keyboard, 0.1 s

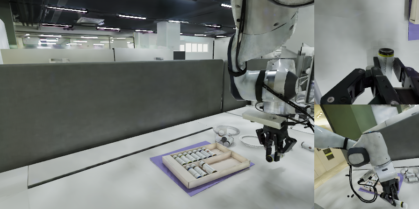R 417 350 606, 2 100 -3, -39 4 92, 23. Camera 404, -1 23 97, 100 2 0

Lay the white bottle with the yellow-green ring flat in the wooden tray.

> a10 r1 e4 x22
